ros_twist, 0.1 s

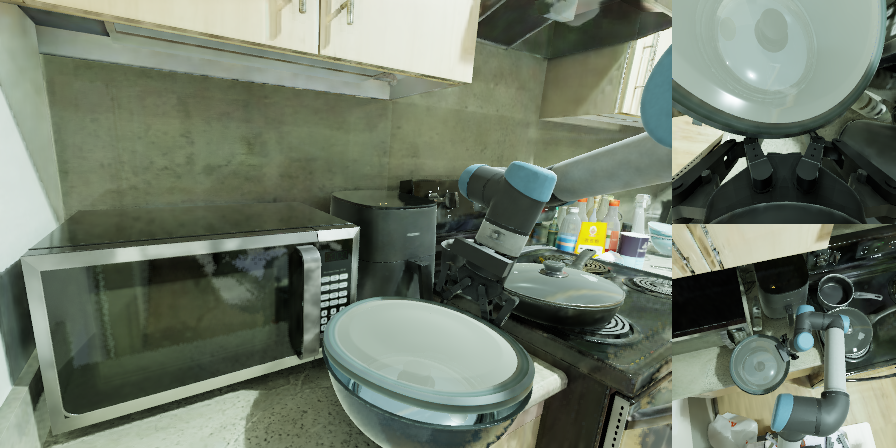R 571 18 108, 19 22 -96, 92 30 25, 62. Camera 171 486 407, 88 -44 -21, -44 -90 3

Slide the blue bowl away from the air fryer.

twist: {linear: {x: -0.024, y: 0.057, z: -0.001}, angular: {x: 0.00, y: 0.00, z: 0.00}}
gripper: {position: 0.062}
